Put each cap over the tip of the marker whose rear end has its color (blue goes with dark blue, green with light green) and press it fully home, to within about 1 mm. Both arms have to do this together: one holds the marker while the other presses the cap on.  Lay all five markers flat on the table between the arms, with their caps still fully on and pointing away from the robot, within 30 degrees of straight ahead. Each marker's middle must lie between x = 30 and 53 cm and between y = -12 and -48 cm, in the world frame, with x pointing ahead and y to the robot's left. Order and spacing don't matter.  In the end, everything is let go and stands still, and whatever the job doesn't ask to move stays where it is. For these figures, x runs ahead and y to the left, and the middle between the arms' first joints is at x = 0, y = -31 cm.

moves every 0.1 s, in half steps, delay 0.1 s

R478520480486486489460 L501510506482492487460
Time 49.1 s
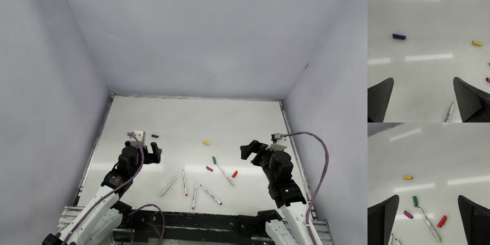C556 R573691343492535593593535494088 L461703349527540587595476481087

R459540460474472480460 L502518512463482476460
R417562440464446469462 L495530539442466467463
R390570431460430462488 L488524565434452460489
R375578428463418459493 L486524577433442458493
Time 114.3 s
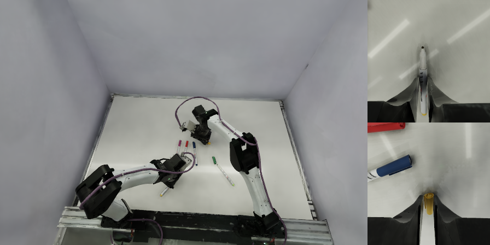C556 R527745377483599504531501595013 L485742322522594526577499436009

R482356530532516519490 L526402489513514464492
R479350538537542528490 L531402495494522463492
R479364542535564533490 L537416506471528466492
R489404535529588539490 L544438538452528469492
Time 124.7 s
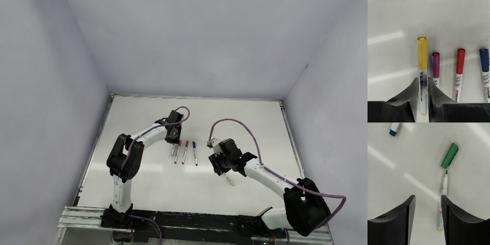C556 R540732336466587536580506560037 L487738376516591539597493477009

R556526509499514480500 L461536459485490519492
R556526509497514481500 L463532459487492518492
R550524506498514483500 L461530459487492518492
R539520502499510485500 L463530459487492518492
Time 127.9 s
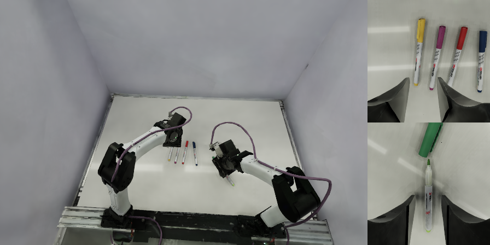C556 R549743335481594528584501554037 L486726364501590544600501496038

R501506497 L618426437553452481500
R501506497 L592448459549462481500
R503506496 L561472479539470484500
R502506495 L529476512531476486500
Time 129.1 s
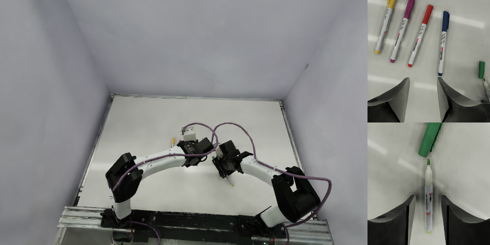C556 R549744334481594528584501554037 L505721348492577563598496517038

L505494509
L503496505
hold
hold
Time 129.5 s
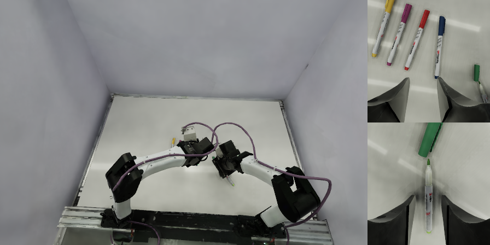C556 R549744334481594528584501554037 L506720349493576565598494517038

hold
hold
hold
hold
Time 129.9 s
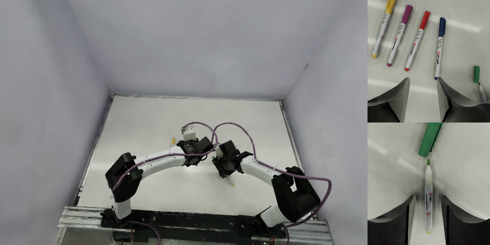C556 R549744334481594528584501554037 L506720350493576565598494518038

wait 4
R500500500499500498463
R500500500499500498463
R500500500497500499476
R500500500498500501492
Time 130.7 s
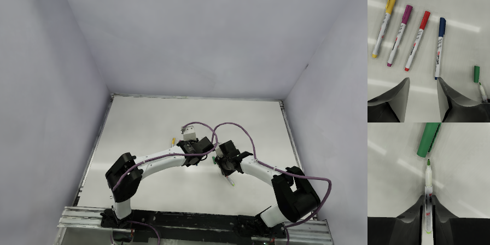C556 R550744335481594529585501553009 L506720350493576565598494518038

R500500500497500499492
R499500498497500499492
R495476507507500505492
R490450516516500510492
R489426497516490514492 L519494502
R486404478515478517492 L538490503
R507400453491462522492 L573498510
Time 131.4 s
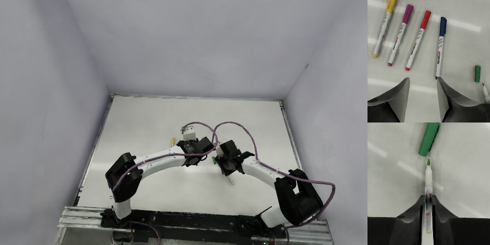C556 R549738335477592533584501555009 L506718350493576565598494518038

R529412435466446522492 L602518515
R566424441442446532492 L608548509
R590428447430448548492 L603562503497500506500
R602452463427466563492 L591560502
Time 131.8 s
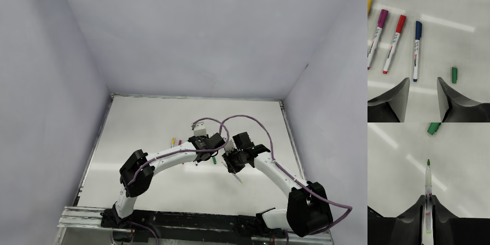C556 R559726332463592511573522564009 L522720354495576565598493516038

R605466473430482577492 L587552507
R565476482449490571492 L581554508
R529476494466490560492 L575562506503494501500
R489466492486488543492 L556566503502494504500
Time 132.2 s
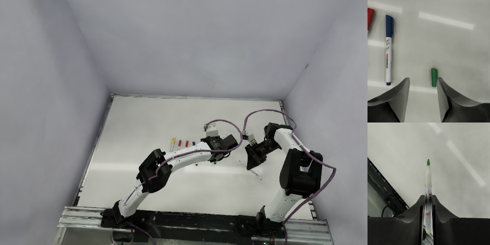C556 R578728334439578484563559550009 L535726356496577564598492516038

R473460491495490530492 L540568499503494505500
R477460485499494521492 L521550498503494505500
R480464488499498516492 L512532498504494503500
R484468490500498513492 L508518498505496502500
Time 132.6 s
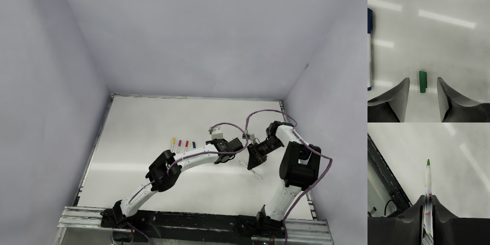C556 R577727334434572480555565552009 L539733356494578563598494517038

R486470494501500511492 L508514498505496502500
R488474495502500508492 L508514498505496502500
R492480497 L508514498505496502500
R495484498 L508514498505496502500
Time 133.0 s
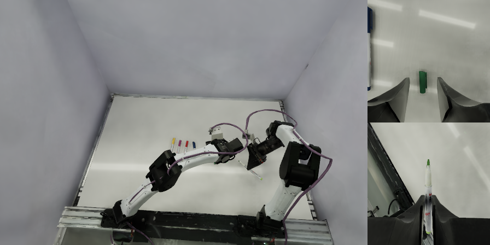C556 R575724333430569479552568551009 L539733356494577564598493517038

R498488501 L504514498
R501492502 L500510500
R501498502
R503502501 L500498504
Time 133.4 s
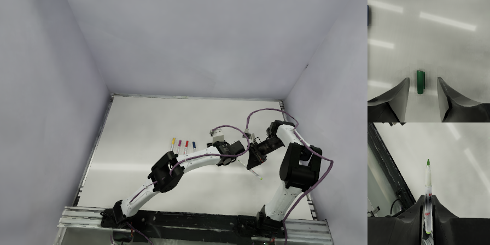C556 R575722333430569480552568552009 L540735355492576565598494518038

R503504501 L499498503
R503504501
R500504500
R500504500
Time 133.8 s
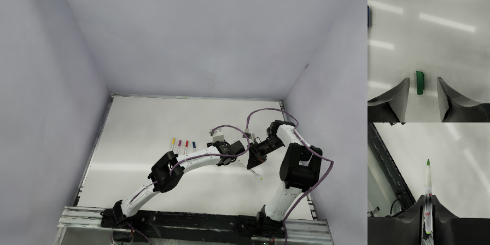C556 R575722333430569480552568552009 L540735355492576565598494519038

R503504501
R503504501
R503504501
hold
L497520495497502504500
L494540492496500509500
L491550491494500510500
L489558492493500513500
L490544494494500510500
L493526495497500506500
